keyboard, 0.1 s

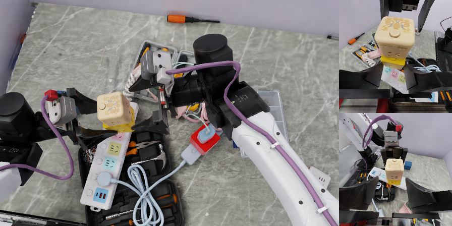R -74 526 182, -98 18 -12, -12 2 99, 83. L -146 610 178, 96 11 26, 27 -7 -96, 61. Camera 787, 0 95 30, 100 0 0

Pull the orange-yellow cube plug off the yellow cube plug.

R> a5 s1 L> x17
